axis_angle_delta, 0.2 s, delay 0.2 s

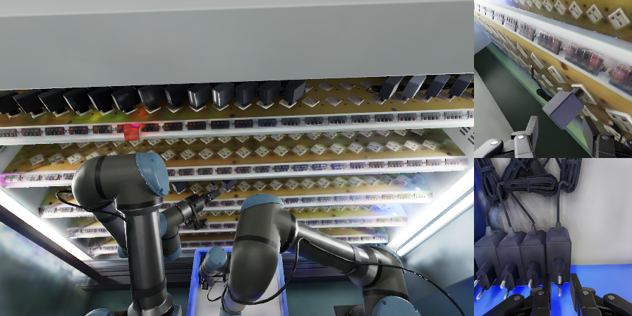R 257 181 -261, 2 26 -97, -100 6 0, 24. L 513 95 76, 67 -66 -35, 27 65 -71, 54. Camera -81 10 948, 67 0 -74, -3 -100 -2

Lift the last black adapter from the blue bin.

right position: 0.0 0.1 -0.9; rotation: -0.88 0.04 -0.47 0.2
left position: -0.1 0.1 0.1; rotation: -0.67 0.66 0.34 21.1; gripper: 5.4
